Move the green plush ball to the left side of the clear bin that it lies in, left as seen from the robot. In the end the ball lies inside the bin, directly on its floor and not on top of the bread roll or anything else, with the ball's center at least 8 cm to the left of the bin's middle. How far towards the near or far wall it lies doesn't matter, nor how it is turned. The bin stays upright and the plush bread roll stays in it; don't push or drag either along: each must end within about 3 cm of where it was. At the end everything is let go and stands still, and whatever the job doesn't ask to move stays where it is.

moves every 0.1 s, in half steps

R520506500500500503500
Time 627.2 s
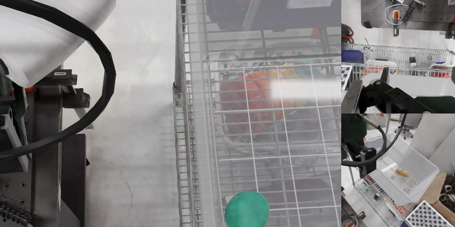C567 R471601297493600494488505599088e357515308

R538510501
R576522499500502508500
R609530500502502513500
R646546500502504518500
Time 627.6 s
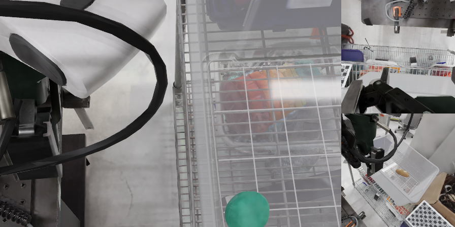C567 R478604297491599494488505599088e367514308

R673560501502506521500
R685576502502506524500
R690588503503508525500
R680600502503508528500
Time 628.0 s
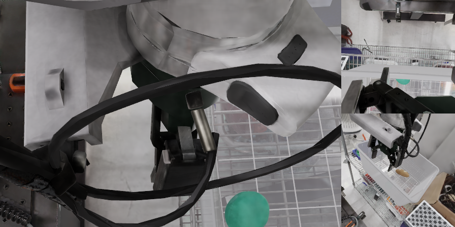C567 R498613296483598494489504599088e394516308

R671606502503508528500
R657618500502508527500
R644628498502508527500
R622642496502508524500
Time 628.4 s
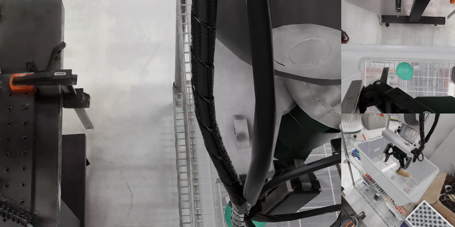C567 R521634296469595495490503600088e427534307

R603652495502510524500
R576662491502510524500
R556666488503510523500
R535650490503510520500
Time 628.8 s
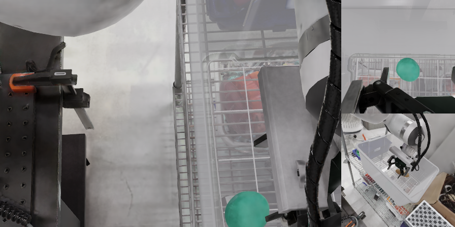C567 R529660295458591495492502600088e445555306

R523630491503508517500
R516592496503508511500
R513562498503506506500
R511526500501506501500
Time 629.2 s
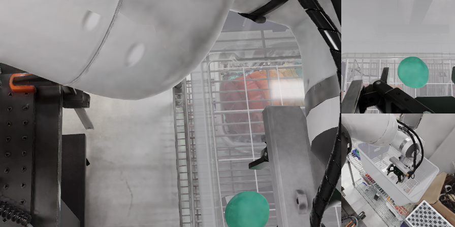C567 R530677293453588496493501600088e452570305

R510502501503506500500
R511490503501506499500
R511488503501506499500
R507490501503506500500
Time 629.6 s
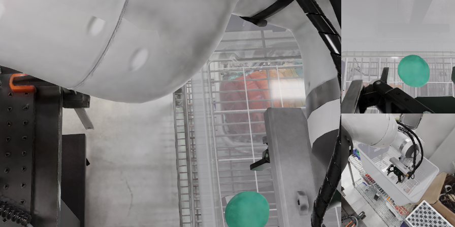C567 R530677294453588496493501600088e452571305

R506492503503506500500
R504494501
hold
hold
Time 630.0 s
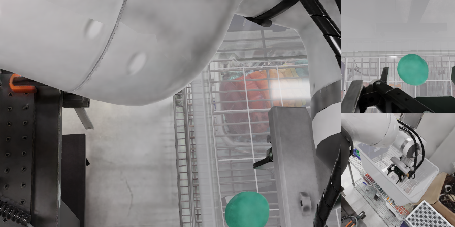C567 R531676294453588498496500600088e452572305

hold
hold
hold
hold
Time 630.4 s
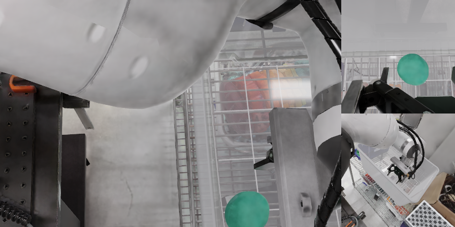C567 R531677294453588498496500600088e452573305

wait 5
R494518497
R489538497
R486564497
R486584497
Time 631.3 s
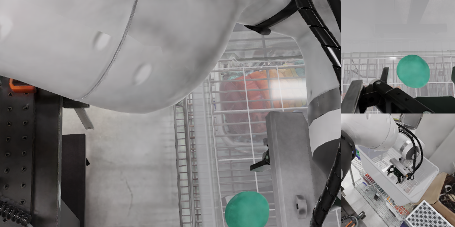C567 R530681294452588498496500600088e453574305

R487596496
R489600497
R491588497
R493576499
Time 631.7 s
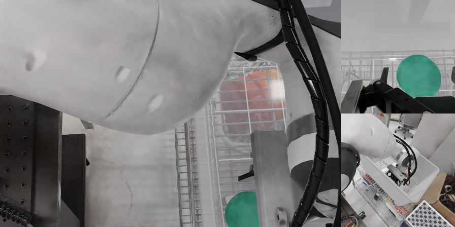C567 R527695293451587498496500600088e454580304

R499556499
R501540499
R504524499
R507514499
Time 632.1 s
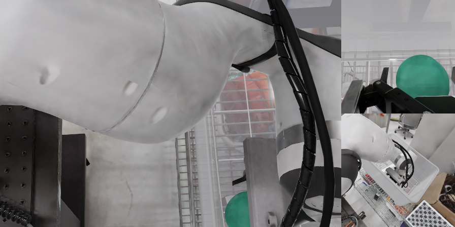C567 R526700294451587498496500600088e455583304

R508508497
R508506497
R508506497
R508506497
R506506500
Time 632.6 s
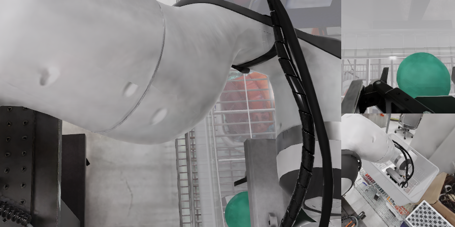C567 R527701293452588498496500600088e455583304

R503504500
hold
hold
hold
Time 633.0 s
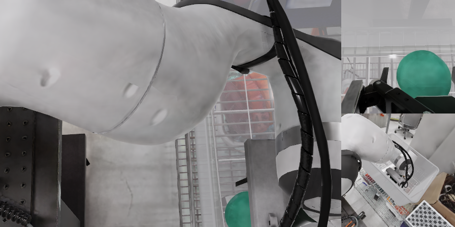C567 R528701293453588498496500600088e455583304

hold
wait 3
R497500500499500501460
R497498500499500501460
R499498499500500500460
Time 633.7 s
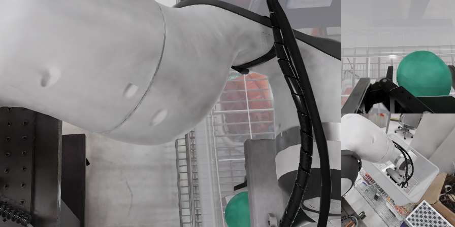C567 R528701293453588498496500600072e455583304

R499498499500500500460
R499496499500500500460
R499496499500500500460
R499496499500500500460
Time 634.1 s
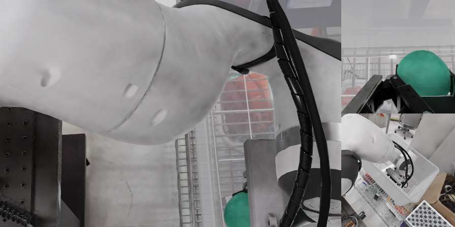C567 R528701293453588498496500600056e455583304

R499496499500500500460
R497480503500500500460
R497466506
R498444531
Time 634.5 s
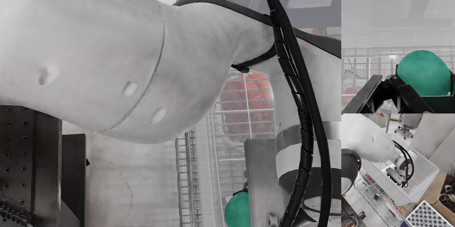C567 R528700294453588498496500600056e454582305

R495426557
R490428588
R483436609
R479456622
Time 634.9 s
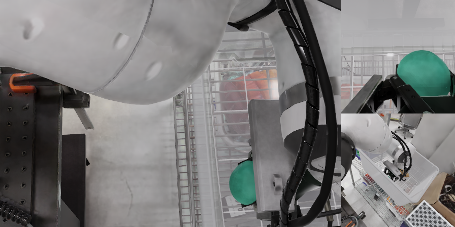C567 R529691305455589499496499600056e453576308

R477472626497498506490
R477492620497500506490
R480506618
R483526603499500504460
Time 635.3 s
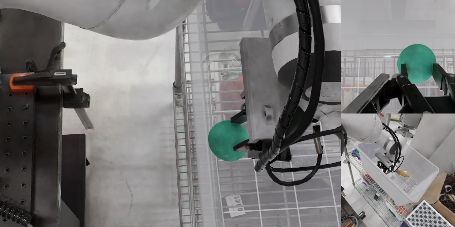C567 R527690325454589498495500600037e452574316

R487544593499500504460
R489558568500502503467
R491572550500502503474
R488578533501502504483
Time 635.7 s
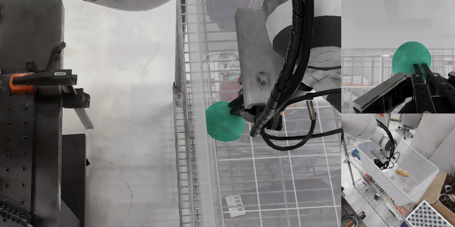C567 R527691334455589497494500600004e452575319

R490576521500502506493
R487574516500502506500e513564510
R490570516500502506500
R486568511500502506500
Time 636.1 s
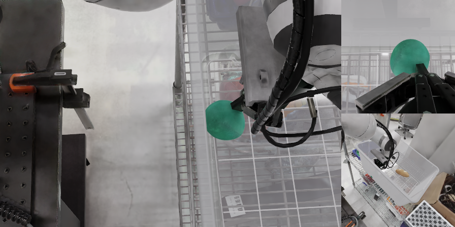C567 R528692335455589497495500600000e453576320

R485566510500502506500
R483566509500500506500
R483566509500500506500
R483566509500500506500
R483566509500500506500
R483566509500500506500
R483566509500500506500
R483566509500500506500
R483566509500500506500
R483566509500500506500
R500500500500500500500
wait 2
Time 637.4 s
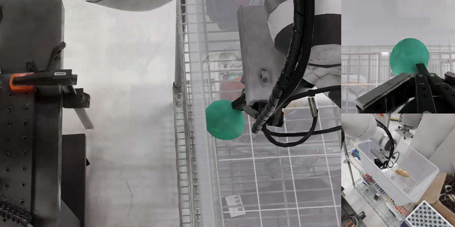C567 R528691335456590498495500600000e453576320

R497504500
R497504500
R499490499500500503540
R497478497500500506540
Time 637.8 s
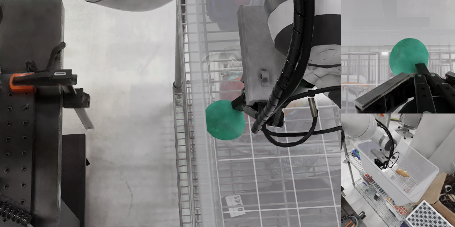C567 R528691335456590498495500600006e453576320

R493464490499500507540
R490450482499500510540
R490452479499500510540
R491458480500500508540
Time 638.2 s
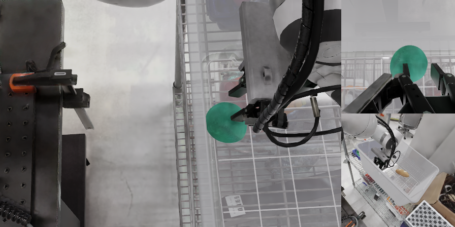C567 R527687333453588497496501600041e452574319

R497470486500498506540
R497480492501498504540
R499484496503498503534
R500486497503498503525
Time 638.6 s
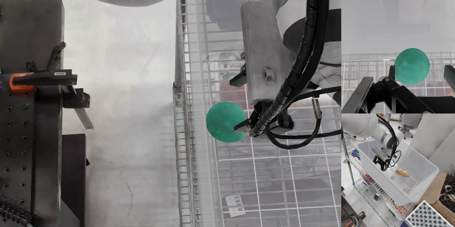C567 R526686332452588497496501600076e452573319

R500486497503498503516
R500486497503498503508
R500488497
R503490497
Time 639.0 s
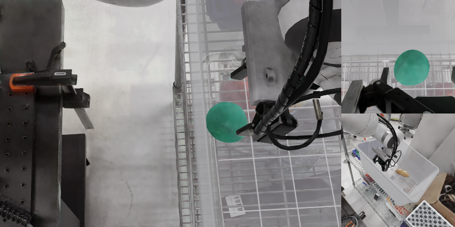C567 R526684332451587498496500600088e452573319

R501494499
hold
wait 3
R493520496499500501500
R483536492499500504500
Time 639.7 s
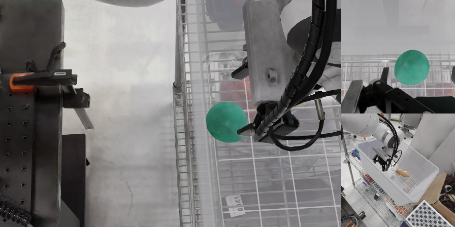C567 R526684331451587498495500600088e452574318

R474564489
R472590489499500507500
R477594492
R487590496
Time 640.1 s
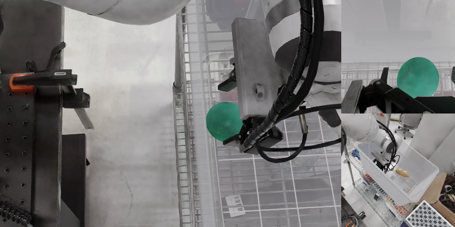C567 R521692330447585497495500600088e453577318

R497570497
R504552499
R508532500
R511522500
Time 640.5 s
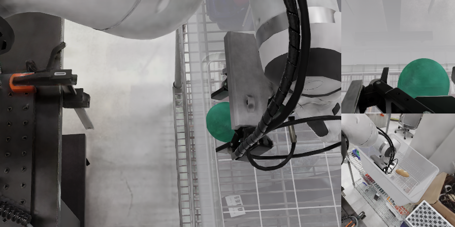C567 R519700330446584497495500600088e454581319

R513516501
R513514501
R511514500
R511516500
R508514500
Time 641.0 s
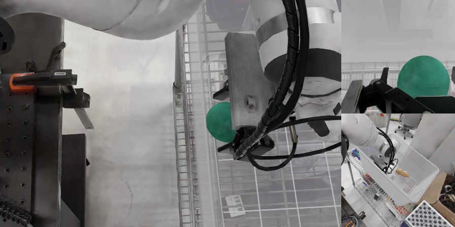C567 R520700330447585498495500600088e454581319

R506512500
R504508499
R503502500
hold
